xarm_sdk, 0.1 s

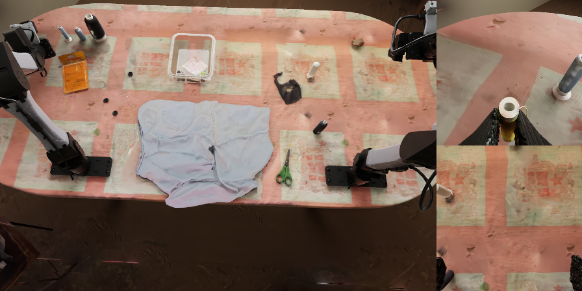R 275 -514 306, 47 -1 -88, -1 -100 1, 94. L 450 681 71, 79 29 -54, 37 -93 3, 14. Camera -266 -6 962, 35 1 -94, 4 -100 0
right.set_servo_cartesian([275.4, -513.6, 305.7, 179.5, -28.1, -0.4])
right.set_gripper_position(850)
left.set_servo_cartesian([449.5, 680.7, 71.1, 176.4, -57.4, 24.7])
left.set_gripper_position(126)

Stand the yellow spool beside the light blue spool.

right.set_servo_cartesian([275.2, -513.5, 305.7, 179.5, -28.1, -0.3])
left.set_servo_cartesian([504.6, 690.4, 106.1, 178.8, -65.3, 20.1])
left.set_gripper_position(88)
